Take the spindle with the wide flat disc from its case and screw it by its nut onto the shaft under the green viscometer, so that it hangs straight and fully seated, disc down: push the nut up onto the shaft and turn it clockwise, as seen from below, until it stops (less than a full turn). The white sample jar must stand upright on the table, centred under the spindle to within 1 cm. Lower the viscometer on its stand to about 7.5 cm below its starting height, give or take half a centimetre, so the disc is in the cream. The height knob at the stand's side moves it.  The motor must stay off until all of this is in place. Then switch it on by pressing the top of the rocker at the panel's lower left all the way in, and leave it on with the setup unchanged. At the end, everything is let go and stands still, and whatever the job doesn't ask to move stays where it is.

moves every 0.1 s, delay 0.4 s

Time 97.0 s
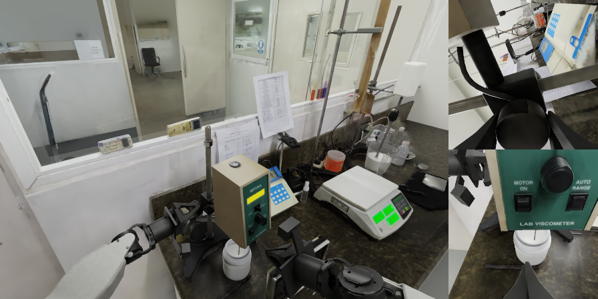C529 R526620338444546568577500563000e640627240 L480625382578500563480595525050e396628247 E500529

L499498501
hold
hold
hold
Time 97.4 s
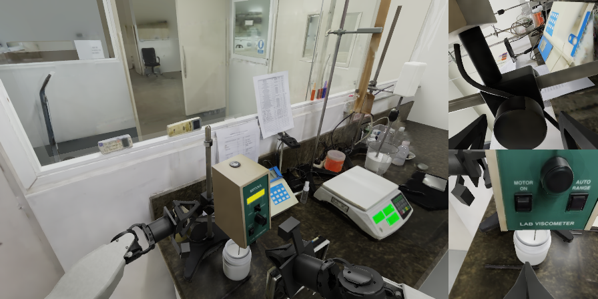C529 R526620338444546568577500563000e640627240 L479626382577500563479595525067e396628247 E500529

hold
hold
R496494504 L486499488
R492489508 L473499475
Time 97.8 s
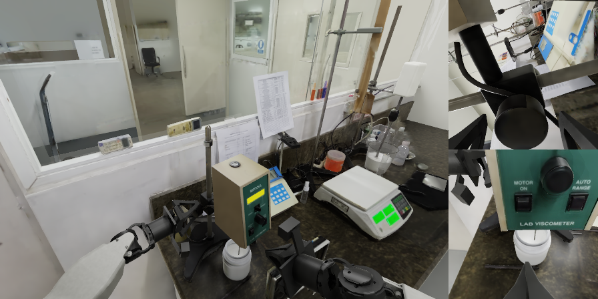C529 R526620338444546568577500563000e640627240 L479625382577500564479594525067e395627246 E500529

R488485511e495493525 L475500468493500494500
R487484512e498489528 L488507467485500489500
R489483513 L506507467479501484500
R493480516 L517506466477502482500
R493489508e501488518 L518505467477502481500
R494495502e509483514 L517503468477501481500
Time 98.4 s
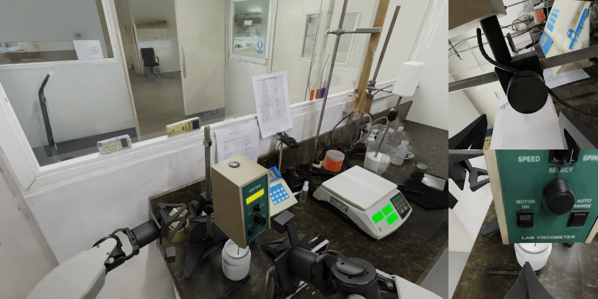C529 R522617340443547568577501564000e638627245 L470623376576500565484597520067e388624239 E500529

R501497502 L516502470477500480500
R506494505 L517502469477500481500
R501498501e509486506 L517503469477500481500
Re510484508 L517503469477501481500
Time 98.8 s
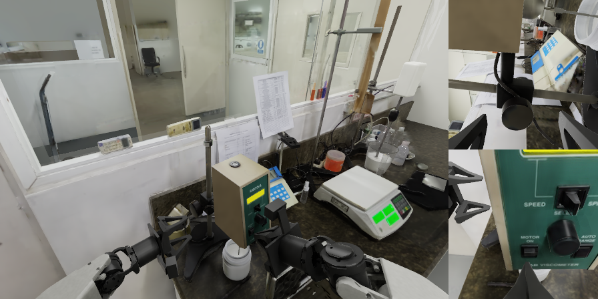C529 R518613343443546568577501564000e636625253 L476626363577500564510599487067e387625230 E500529

R502497502 L518502471477501480500
R503495504 L520502473477500481500
L526502476477500481500
R498503497e509485506 L531501479477501480500
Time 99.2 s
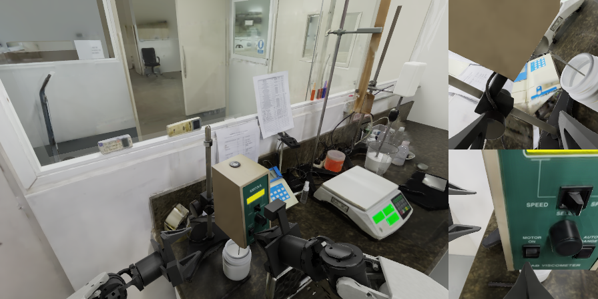C529 R519613343443546568577501564000e639621255 L482626352577500564536583457067e387626222 E500529

Re510483508 L535500485477500479500
R503495503 L539500488477500480500e536528492
R502494503 L543500488477500480500
R498501498 L543499489477500479500
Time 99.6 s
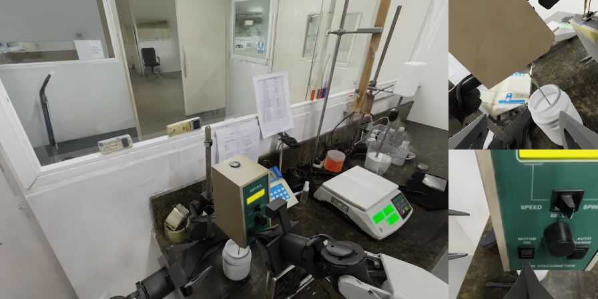C529 R519612344443546568577500564000e641618256 L489627343577501564554552434067e389630216 E500529

R498503497e506490504 L527498493486500487500
Re505490504 L510497498496500495500
R502496502 L499497500
R501497501 L497497501
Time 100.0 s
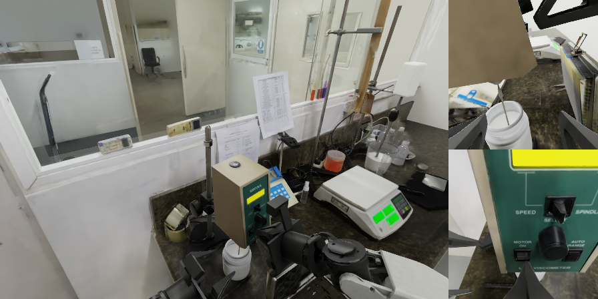C529 R520611345444546569577499563000e643615258 L504629339577501564563512424067e401639214 E500529

R499501498
R499502499
hold
hold
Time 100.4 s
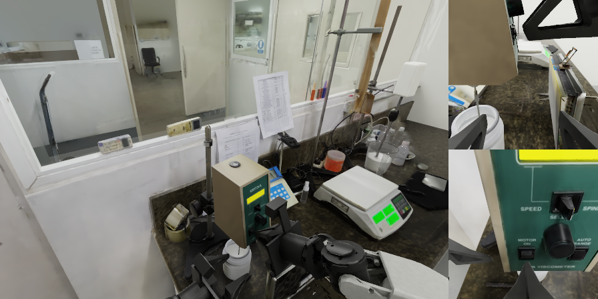C529 R520611345444546569577500563000e644613259 L509628337577500563563499423067e407643213 E500529

hold
hold
hold
hold
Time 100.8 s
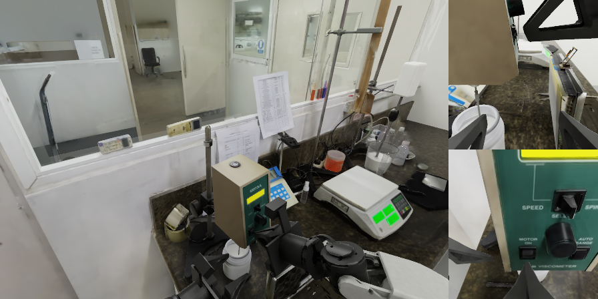C529 R520612344444546569577500564000e644613259 L509628337577500563563499423067e407643213 E500529

hold
R499501501
R497502503
R496501504
R496499504
R495497503e499494508
R495498504e500493508
R497496504
R500495504
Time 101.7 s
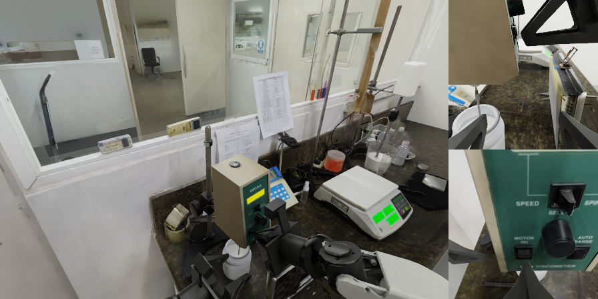C529 R520613345444547569578500563000e643613259 L509628337577500563563500423067e407643213 E500529

R500496503
R501496503
R501496503
R501496503
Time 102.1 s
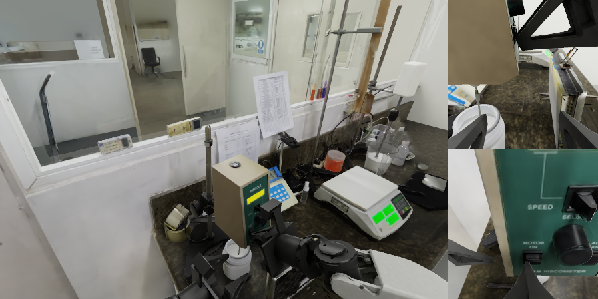C529 R517614345443547567577501564000e643612261 L509628337577500563563500423067e407643213 E500529

R500496503
R500496503
R502497500
R503499498
R502499497
R504499498
R503498497
R503497499
R502495501e505491502
R501496500e504492503
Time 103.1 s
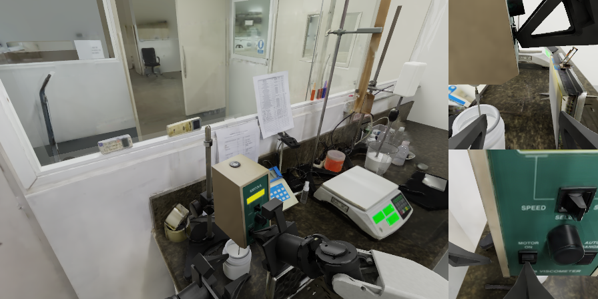C529 R518613346444546568577500564000e644611261 L509628337577500563563500423067e407643213 E500529

R501496501
R501495501
R500497500
R500498500
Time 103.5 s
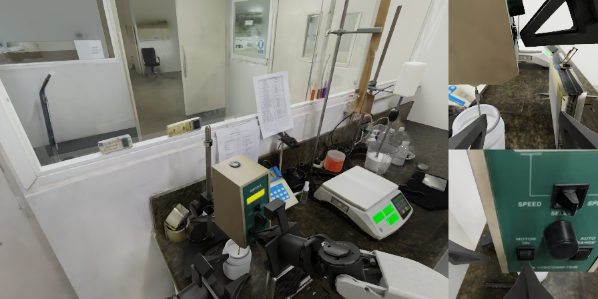C529 R519614345444547568577501564000e645610261 L509628337577500563563500423067e407643213 E500529

hold
R500498500
R500498500
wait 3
R499498501
R498496502
R498496502
R498497502
R496499503
R495499504
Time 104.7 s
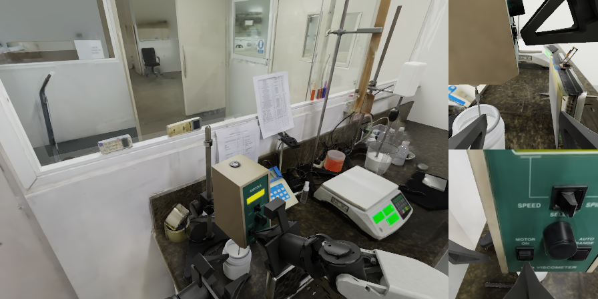C529 R520613345444546568577500563000e645609261 L509628337577500563563500423067e407643213 E500529

R496499503e499496506
R497498502e500495504
R498498502
R499499502
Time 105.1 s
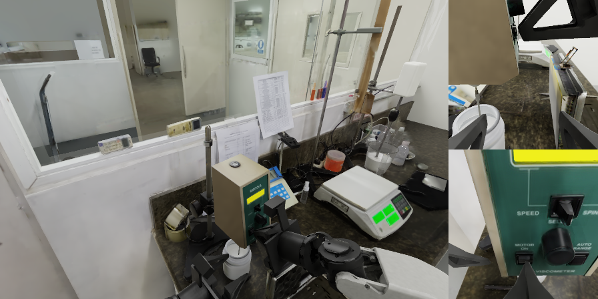C529 R519612346444546569577500563000e645609262 L509628337577500563563500423067e407643213 E500529

R499499502
R499499502
R499499502
R499499502
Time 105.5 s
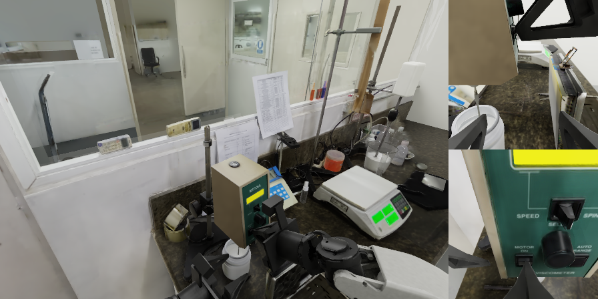C529 R519612346444546569577500563000e645609263 L509628337577500563563500423067e407643213 E500529

R500499501
R500499500
R501499499
R501500499
R499500499
R499501499
hold
R499500499
hold
Re502495501
Re502495501
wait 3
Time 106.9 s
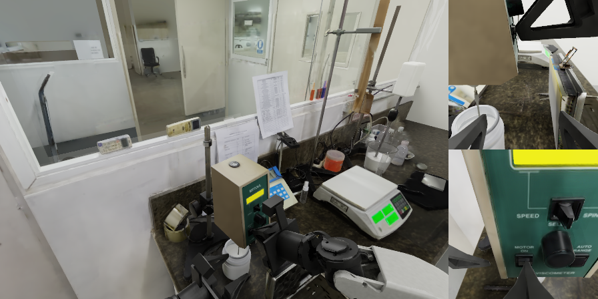C529 R519612346444546569578500563000e645608263 L509628337577500563563500423067e407643213 E500529

R500501498
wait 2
R500500498
hold
R501499501
R500499502
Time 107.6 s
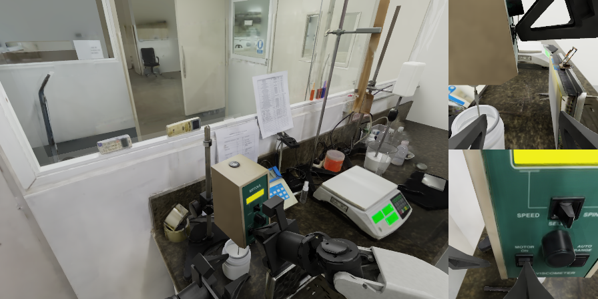C529 R518612346444545569578500563000e645608263 L509628337577500563563500423067e407643213 E500529

R500499502
R499498501
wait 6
R499499501
R498499502
R497499503
R497499502
R498500502
R498500502
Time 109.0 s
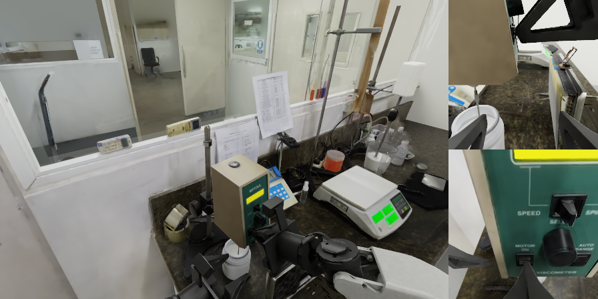C529 R518612346444546569577500563000e645608263 L509628337577500563563500423067e407643213 E500529

R498500502
R498500502
R498500502
R498500502
R498500502
R498499502
R499498502
R498496502
R498495503
R498494503
R497493503
R497492503
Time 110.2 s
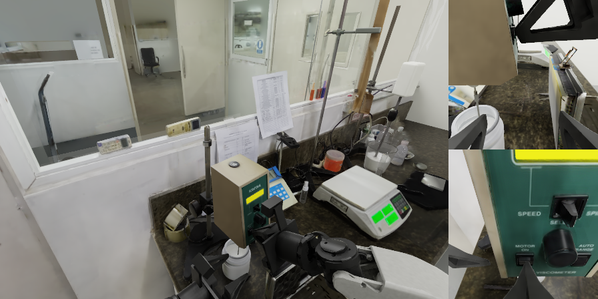C529 R518612346444547569577499563000e645608263 L509628337577500563563500423067e407643213 E500529

R496491503
R496490504
R496488504e500493507
R495487504e500492507
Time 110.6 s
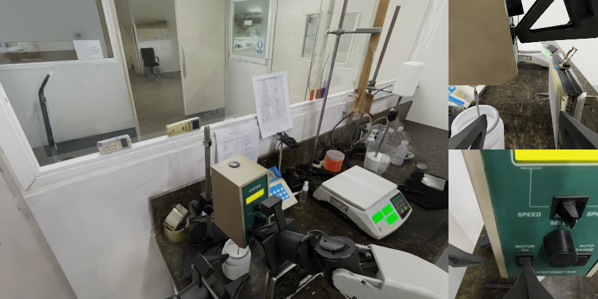C529 R518612346445548568577499563000e645608264 L509628337577500563563500423067e407643213 E500529

R496486505502499502500
R497485505503500502500
R497484505503500503500
R497484506503501503500
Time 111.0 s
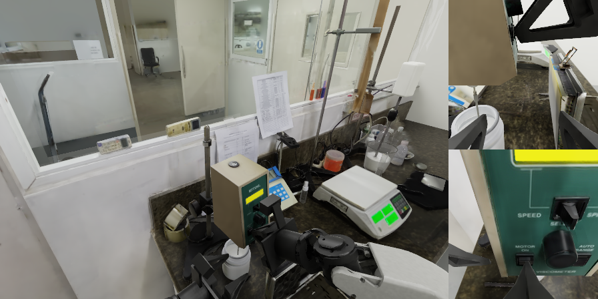C529 R518612346445549567577499563000e644607265 L509628337577500563563500423067e407643213 E500529

R497485505503501502500
R498494501
R498496501
R498495501
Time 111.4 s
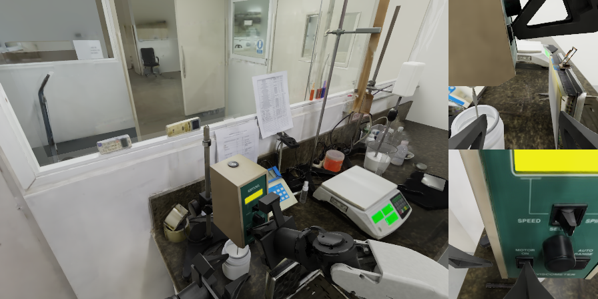C529 R517610347444548567577500564000e645606266 L509628337577500563563500423067e407643213 E500529

R499496501
R499496501
R499496501
R499496501
R499496501
R503499496
R506502493
R509505492
R508507493
R505510496
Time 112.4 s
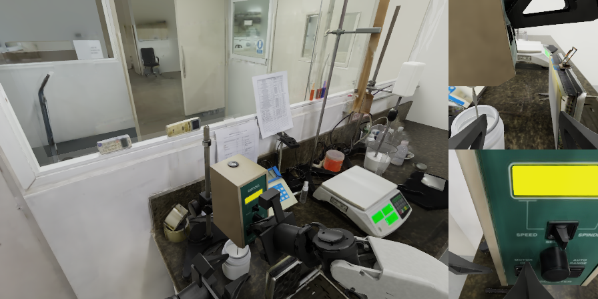C529 R517608348444547568577500564000e644605267 L509628337577500563563500423067e407643213 E500529

R503510497
R502511497
R503512497
R503512497
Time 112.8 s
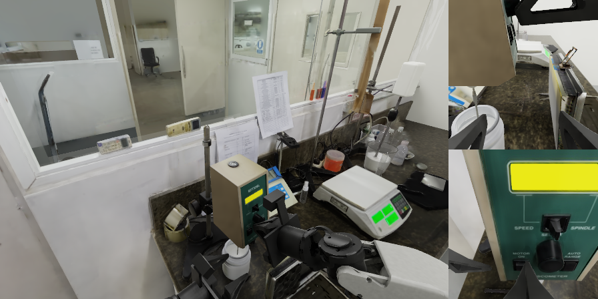C529 R519608346444545570578499563000e646605265 L509628337577500563563500423067e407643213 E500529

R503511497
R503508498
R503505498
R503504499
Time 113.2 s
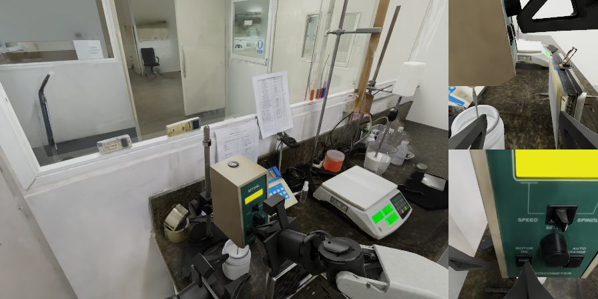C529 R518610346443544570577499563000e646605264 L509628337577500563563500423067e407643213 E500529

R503504499
R502503499
hold
hold
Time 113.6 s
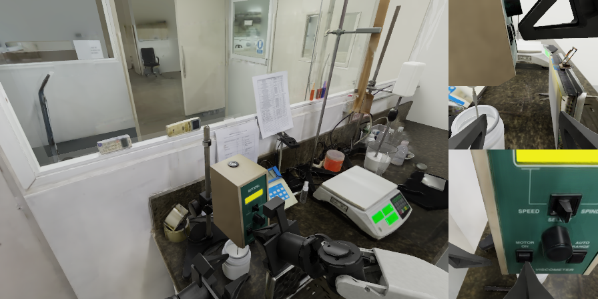C529 R519611345443545569577499563000e647606263 L509628337577500563563500423067e407643213 E500529

hold
R499500500
R497499502
R496498502
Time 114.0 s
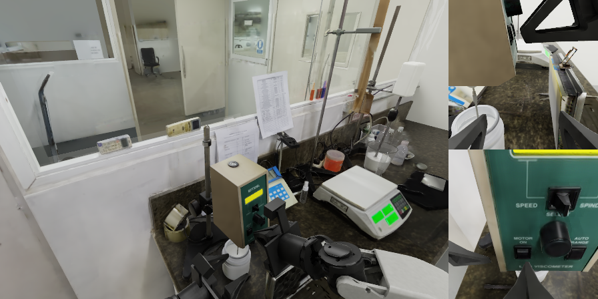C529 R519612345444545569577499563000e647606263 L509628337577500563563500423067e407643213 E500529

R496498503
R495497501
R496498502
R497497501
R498498501
R498498500
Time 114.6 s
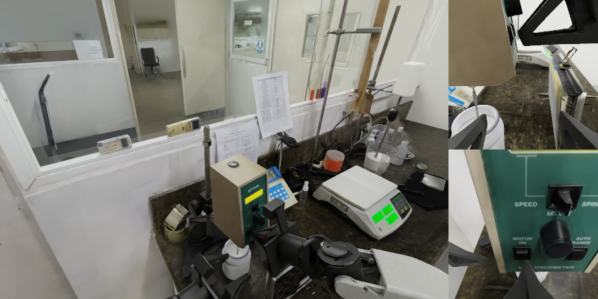C529 R519613346444545569577500563000e646606263 L509628337577500563563500423067e407643213 E500529

R498498500
R498497500
R498498500
R499498500
R500498500
R500498500
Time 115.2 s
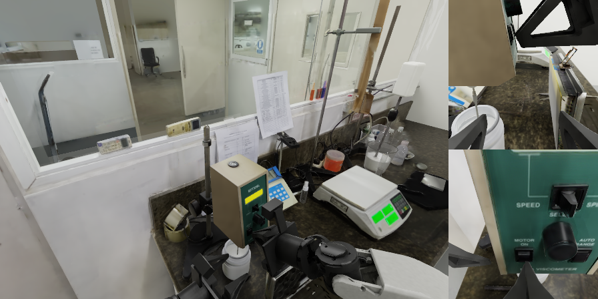C529 R518613346444546569577500563000e646607263 L509628337577500563563500423067e407643213 E500529

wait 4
R500498501
R500497501
R499496501
R499497501
R497497502
R496498504
R497496504
R497495504
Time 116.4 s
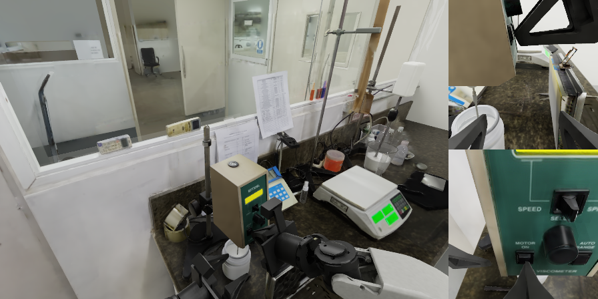C529 R518613346444545569577499563000e645607264 L509628337577500563563500423067e407643213 E500529

R497493504
R497492504
R497491504
R496489505
